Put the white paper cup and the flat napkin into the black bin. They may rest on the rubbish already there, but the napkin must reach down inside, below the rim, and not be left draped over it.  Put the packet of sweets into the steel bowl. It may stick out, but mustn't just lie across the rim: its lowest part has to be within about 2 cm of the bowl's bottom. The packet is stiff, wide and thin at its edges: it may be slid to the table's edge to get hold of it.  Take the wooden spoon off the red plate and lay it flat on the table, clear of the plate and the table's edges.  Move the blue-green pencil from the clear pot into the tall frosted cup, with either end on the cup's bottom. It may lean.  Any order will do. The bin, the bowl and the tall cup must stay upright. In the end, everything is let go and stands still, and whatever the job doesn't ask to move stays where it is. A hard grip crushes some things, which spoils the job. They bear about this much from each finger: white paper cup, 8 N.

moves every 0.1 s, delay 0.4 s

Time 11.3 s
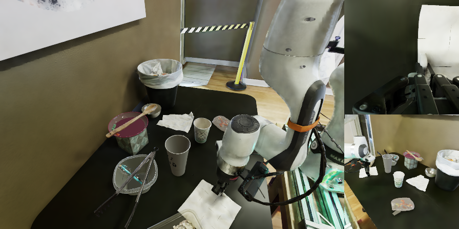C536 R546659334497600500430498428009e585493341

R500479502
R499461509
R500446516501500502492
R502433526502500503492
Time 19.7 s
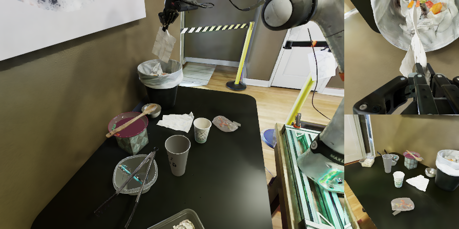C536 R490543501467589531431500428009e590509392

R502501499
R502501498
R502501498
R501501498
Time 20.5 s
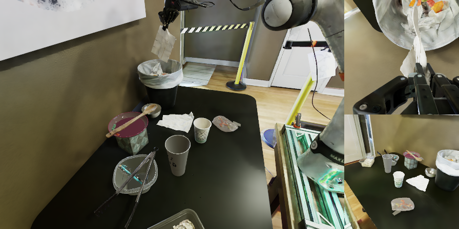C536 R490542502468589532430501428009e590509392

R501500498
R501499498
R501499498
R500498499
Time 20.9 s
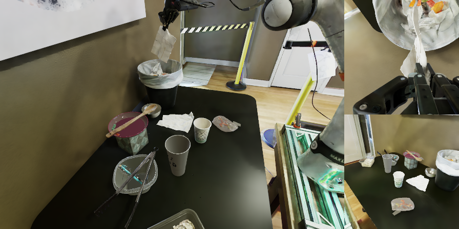C536 R490542502468589532430501428009e590509392

hold
hold
hold
hold
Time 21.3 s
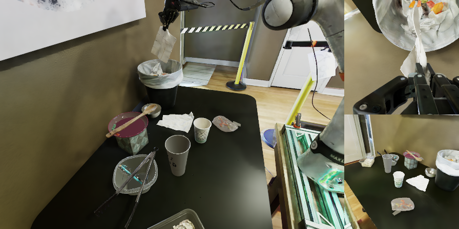C536 R491542501468589532430501428009e590509392

hold
hold
hold
hold
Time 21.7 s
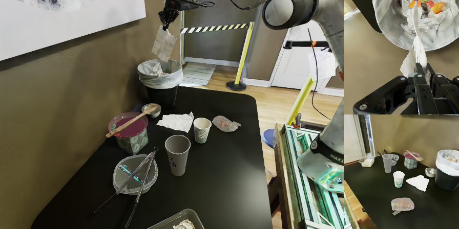C536 R491542501468589532430501428009e590508392

hold
hold
hold
hold
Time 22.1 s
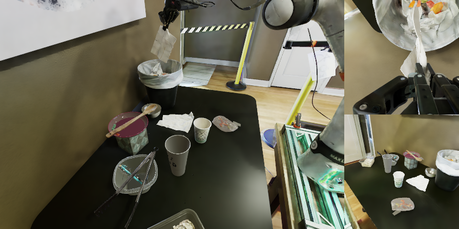C536 R491542501468589532430501428009e590508392

hold
hold
hold
hold
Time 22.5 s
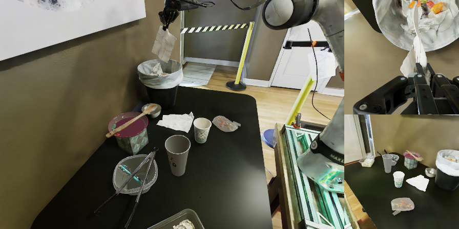C536 R491542501468589532430501428009e590508392

hold
hold
hold
hold
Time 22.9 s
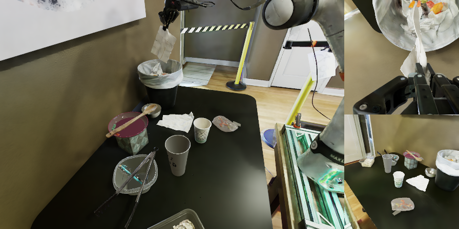C536 R491542501468589532430501428009e590508392

hold
hold
hold
hold
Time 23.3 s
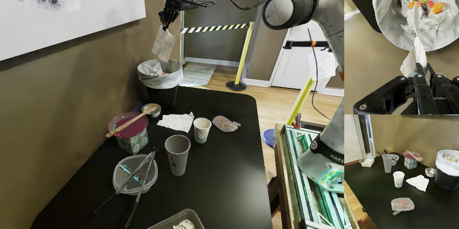C536 R491542501468589532430501428009e590508392

hold
hold
R501515501499500499492
R502530501498500498492
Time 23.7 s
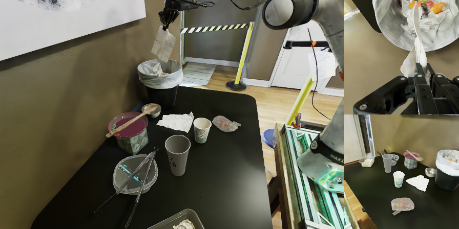C536 R491542501468589532430501428009e590508392

R502531501
R502538502497500498492
R502541502498500499492
R501540503498500499492
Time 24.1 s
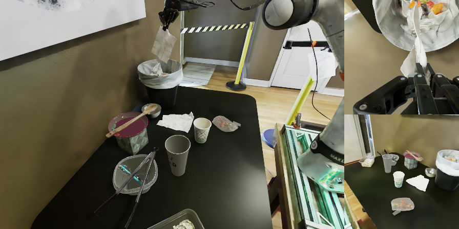C536 R491543501469590531430501428009e590509392

R499543502498499499492
R496545500498499500492
R495537500
R490539497499499501492
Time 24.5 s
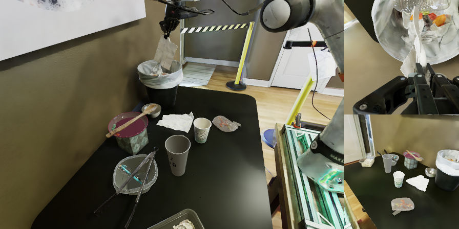C536 R492554501473592528430501429009e589510393

R487540493498499500492
R487529493
R484530493
R482531493499499502492
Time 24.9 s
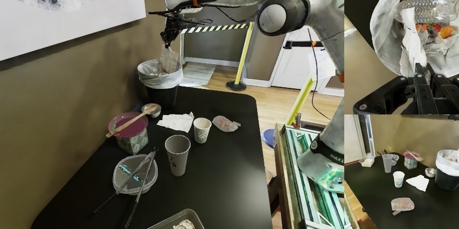C536 R493567501476594526429501429009e588513394

R480532491
R479531491499500502492
R481525493
R482520495
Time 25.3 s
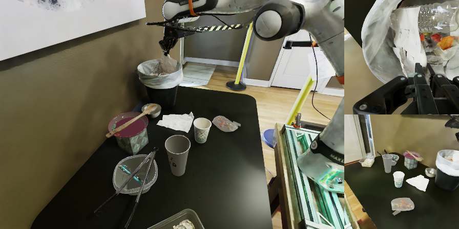C536 R491577499478595523430501428009e586516394

R484515497
R485512498500501502492
R486511499
R488508500
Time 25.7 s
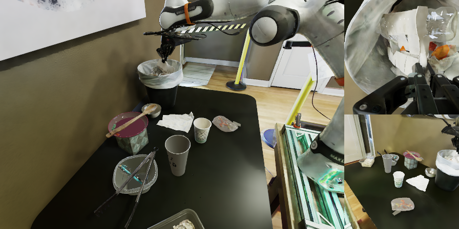C536 R487586496479595521431501428009e583519394

R489508500
R489508499
R489507499
R489507499
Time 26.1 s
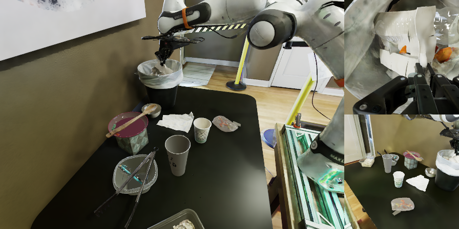C536 R485590495479595521431501428009e582522394

R489506499
R491504500
R492502501
R492501502501500503540
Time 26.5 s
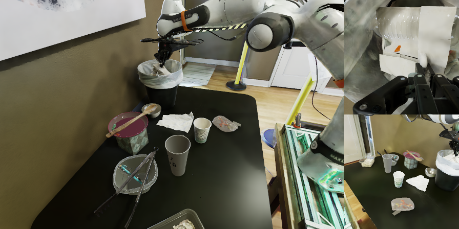C536 R484592494480596521431501428009e581523394

R492501502501500503540
R492501502501500503539
R494501502500501502531
R496501502500501502522
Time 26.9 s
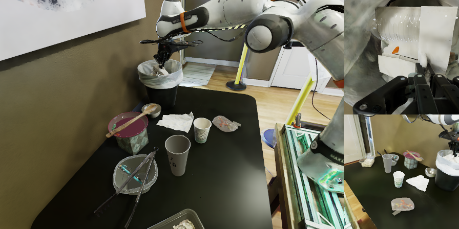C536 R483593494480596521431501428010e581524394

R498500502500500501514
R500500502500500501505
hold
hold
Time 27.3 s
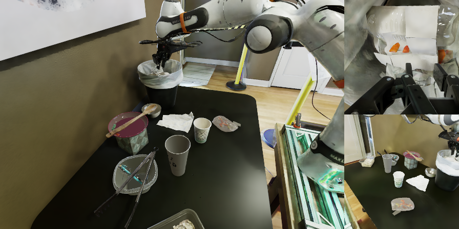C536 R482593493478595521430500428041e581524394

hold
hold
hold
hold
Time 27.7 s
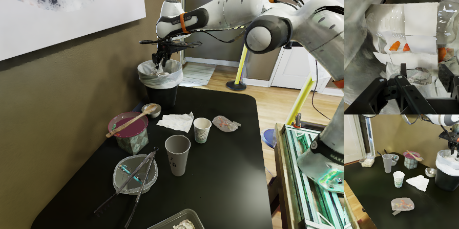C536 R481593494477595521430499429050e581525395

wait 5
R505486493502500501500
R509473486504500503500
R520458472506497503500
R533447457508494502500
R543454448509489499500
R552467442510486495500
R549490451505489494500
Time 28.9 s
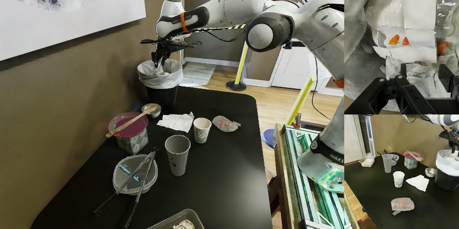C536 R480590495474593525430500428050e582521393

R544502461504491495500
R542506465506488494500
R543507464509484492500
R545507460511481490500
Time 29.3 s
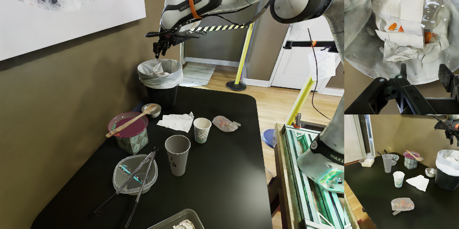C536 R484574486469589533438507422050e589502383

R545506456512480489500
R546505455512479488500
R546506455512479488500
R547506456511479488500
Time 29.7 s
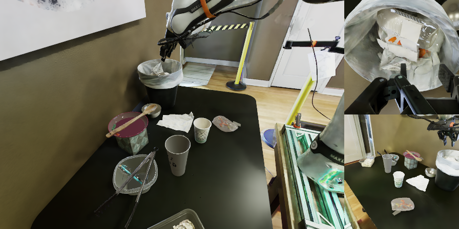C536 R492575477470588536450517415050e596492376

R546506457511479488500
R545507457511479488500
R543508457511479488500
R541510457510480487538
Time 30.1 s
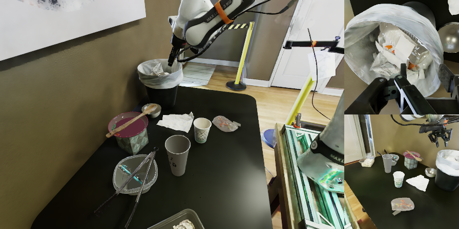C536 R500577467472586542472535411050e603485369

R539511457510481488538
R536512458510482488535
R533513458510483488526
R530515458510483488518
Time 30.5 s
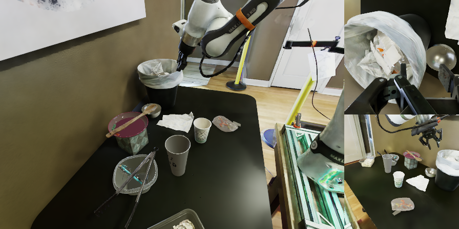C536 R509579457473584548498550413052e612480364

R528516459510483488510
R527518460510484487500
R527518460510484486500
R526518461510485485500
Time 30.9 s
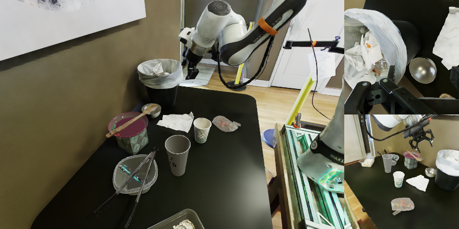C536 R516583446474581553525559423083e619477360

R525517461511486485500
R525517462512486484500
R525517463512486484500
R525517464512486484500
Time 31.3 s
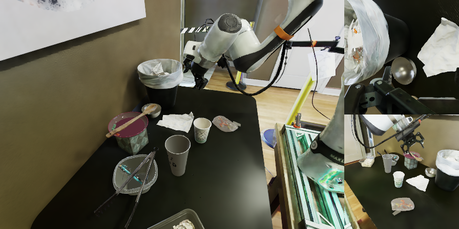C536 R521590434474578557548562438089e622476358

R525516464512486484500
R525516465513485483500
R524515465513485482500
R524515466513485482500
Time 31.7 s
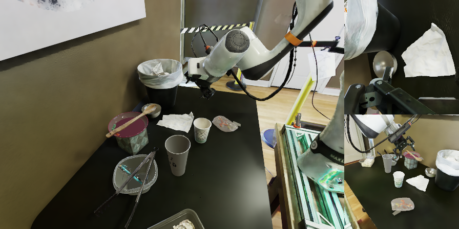C536 R525596423475575561568558456089e624475356

R524515466513485481500
R524515467513485481500
R524516468513485481500
R523517469513485480500
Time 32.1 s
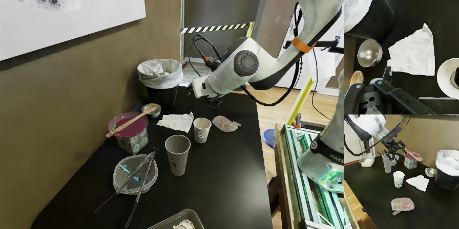C536 R529603411477572566583550475089e624475353

R523519469513485480500
R522521469513486479500
R521523470513487479500
R518517481509492484500
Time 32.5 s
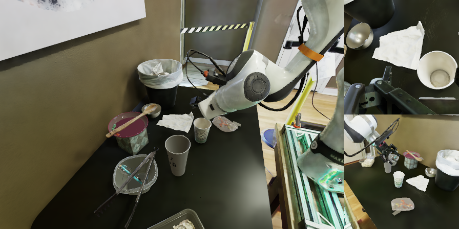C536 R534608400478567571594535496089e622475350

R517520487508495486500
R516520493507497487500
R515518497506498489500
R512519500504499492500
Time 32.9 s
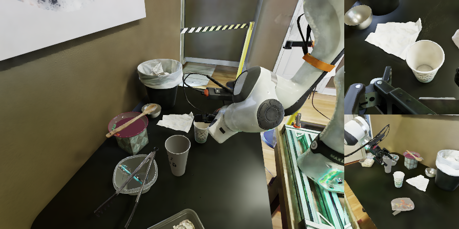C536 R537614389477562575597517516089e618476348

R508517503503501494500
R505515506503501496500
R503512507503501497500
R502511508503501498500
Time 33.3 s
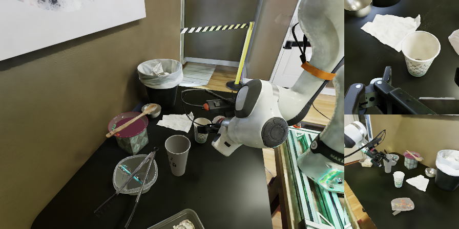C536 R540619386478561576597506524089e612477346

R502510509503501499500
R502509509503502499500
R503508510503502500500
R503507510502503501500
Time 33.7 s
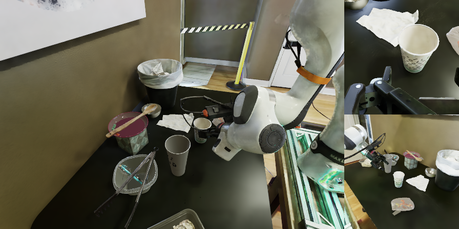C536 R541624385480561577597501525089e608479346

R503505510502503501500
R503503509502503501500
R503502509502503501500
R504501509502503501500
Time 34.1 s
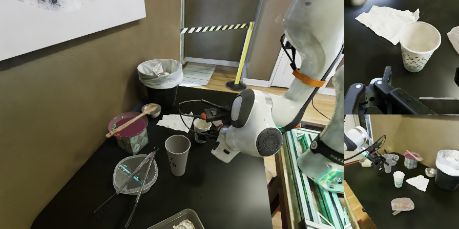C536 R541626386480561577597499526089e605480346

R504501509502503501500
R505500509502503501500
R504501508
R503501505
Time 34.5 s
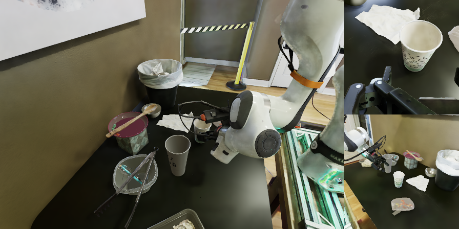C536 R540627386480561577597499525089e603481346

R501500503
hold
hold
hold
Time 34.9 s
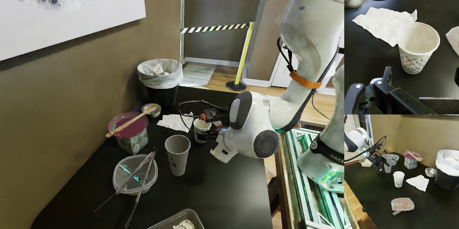C536 R541627388481559578597500523089e603481346

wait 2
R499512506
R498524513
R498537520
R497546523
R497541518
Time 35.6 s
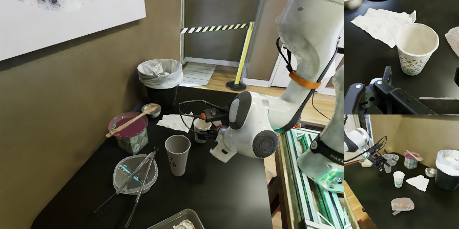C536 R541627388482559579597500523089e602482347

R495539518
R493536520
R492530523
R493526525
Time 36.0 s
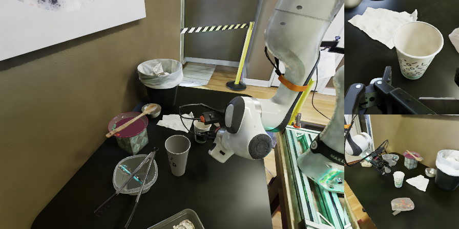C536 R541635394481558579597500524089e595486348

R494521524497501500500
R494517521496501500500
R495513516496501500500
R496510512496500500500
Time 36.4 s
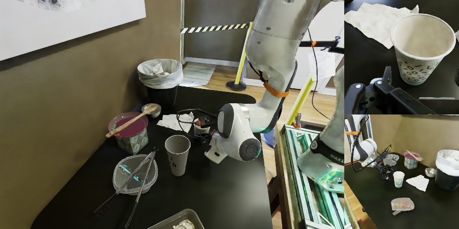C536 R539643401481557580597500524089e586493351

R497508507496500500500
R498508504496500500500
R499507500496500499500
R499506498497500499500
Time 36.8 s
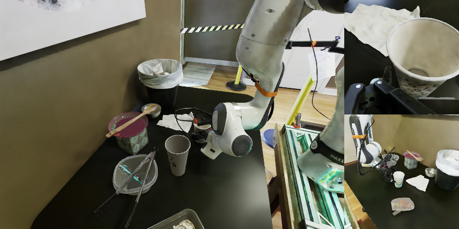C536 R537647409481556580597500523089e582496354

R500505497497500499500
R500505496497500499500
R500505496497500499492
R500504496497500500492
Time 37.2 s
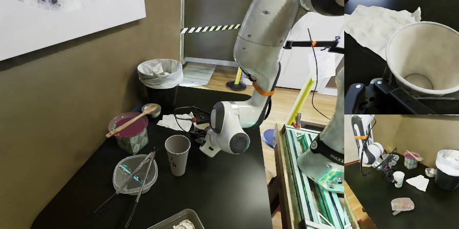C536 R537647411481557580597500523089e581497356

R500503497497500500494
R501502498
hold
hold
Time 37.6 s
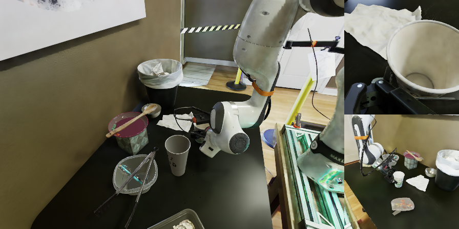C536 R537648411481557580597500523083e581497356

hold
hold
hold
hold
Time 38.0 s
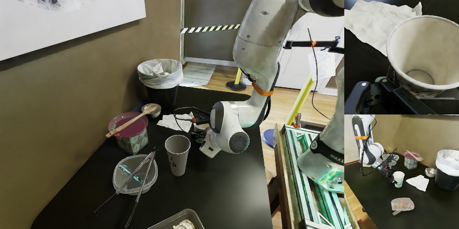C536 R537649410481559579597500523080e581497356

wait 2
R500494500
R500490500
R500485500
R501481500
R502471499
R505462499
R507449498
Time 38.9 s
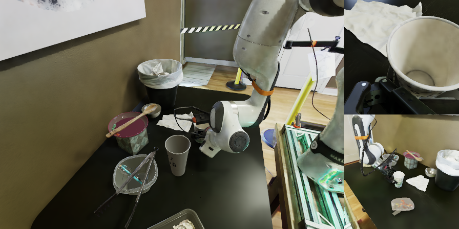C536 R536648410481559578597501523080e582497356

R510439498499501497500
R511437497499501497500
R513439496498501497500
R514450496499501498500
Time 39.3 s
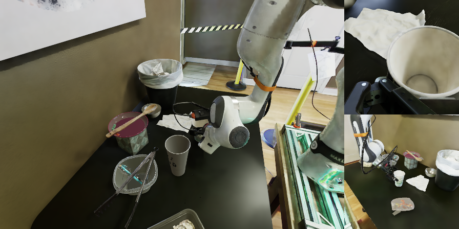C536 R534642411479559578597502524080e586493356

R515461495499502497500
R515473495499502497500
R513481495499502497500
R512487496499501497500
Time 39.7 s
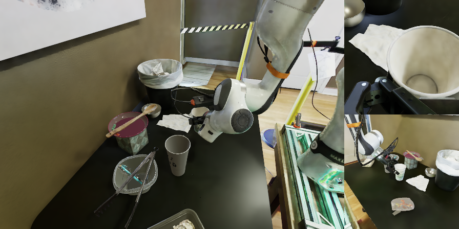C536 R533626411479559578597502524080e599484355

R511491497499501497500
R511494497499501497500
R511496498499502497500
R510498498499502497500
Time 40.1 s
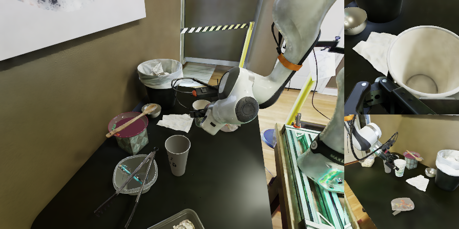C536 R534618411479559578597502524080e608479353

R510498498499502497500
R510498498499502497500
R509498498499502497500
R508498498
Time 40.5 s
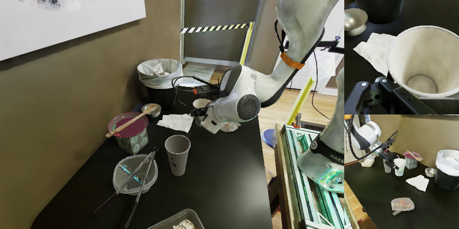C536 R534617411479559578597502525080e610479353

R505498498
R503498499
hold
hold
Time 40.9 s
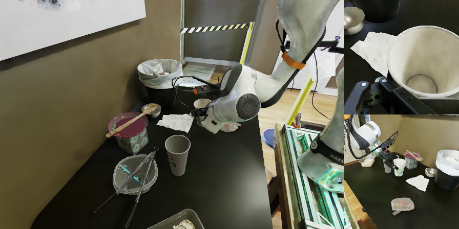C536 R536617411481560578597501523080e610478353

hold
hold
hold
R498486503
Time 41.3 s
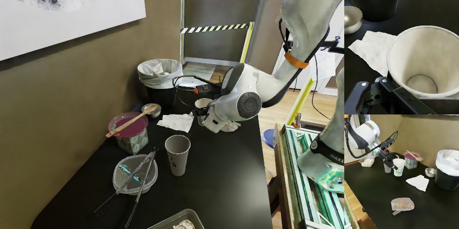C536 R537616410482561577597500523080e612478353

R496470505
R494448509
R492430512
R493420514
R494416514499499501500
R494418515
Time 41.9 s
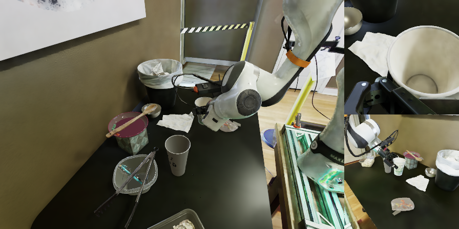C536 R536613411483561577597499523080e615477352

R493421517
R488431527
R483440537
R480460544
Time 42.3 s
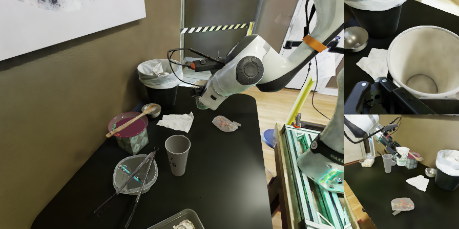C536 R533591415483561577597499522080e631474350

R476477547500500499500
R475490543
R471500544
R469505545
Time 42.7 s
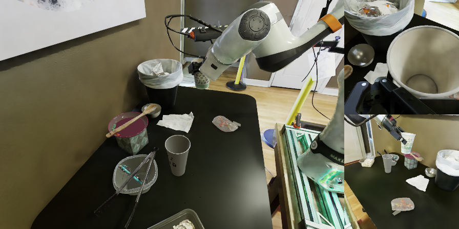C536 R531569422481562576597501524080e644473349

R469508542
R468508545
R467508547499500499500
R468507544
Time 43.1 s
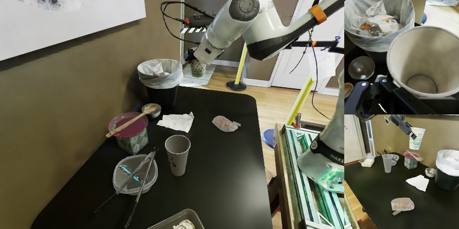C536 R527563434481562576597501524080e640473351

R467507546
R467508547
R468508544
R467508546
